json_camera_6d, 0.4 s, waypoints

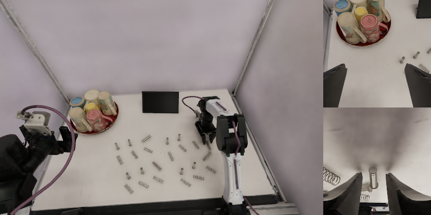R 253 186 949, 6 78 63, 98 -17 11, 37. L -358 96 615, 3 -53 85, 100 3 -2, 87. Camera 859, -3 -66 -75
{"right": {"position": [0.253, 0.186, 0.949], "rotation": [-0.194, -0.607, 0.771, 0.979, -0.169, 0.113], "gripper": 0.037}, "left": {"position": [-0.358, 0.096, 0.615], "rotation": [0.019, -0.847, -0.531, 0.999, 0.033, -0.017], "gripper": 0.087}}

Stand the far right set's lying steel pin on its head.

{"right": {"position": [0.252, 0.189, 0.954], "rotation": [-0.196, -0.612, 0.766, 0.979, -0.168, 0.116], "gripper": 0.032}, "left": {"position": [-0.358, 0.096, 0.615], "rotation": [0.019, -0.847, -0.532, 0.999, 0.033, -0.017], "gripper": 0.087}}
